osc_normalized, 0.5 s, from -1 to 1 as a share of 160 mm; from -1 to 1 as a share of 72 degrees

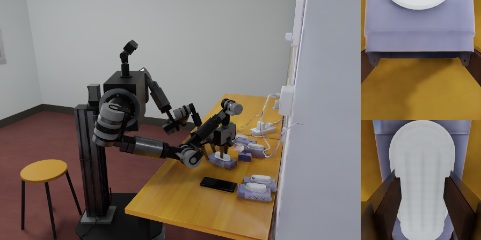R 607 -118 60, 0 0 -100, -67 -74 0, 27. L 544 -62 26, 38 -33 -87, -67 -75 0, 68. Base. Camera 406 -1699 839, -2 94 -34, 100 2 0

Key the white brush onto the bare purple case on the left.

[0.011, -0.011, 0.014, -0.002, -0.001, -0.001, 1.00, 0.000, 0.000, 0.000, 0.000, 0.000, 0.000, 0.26, 0.000, 0.000, 0.000]
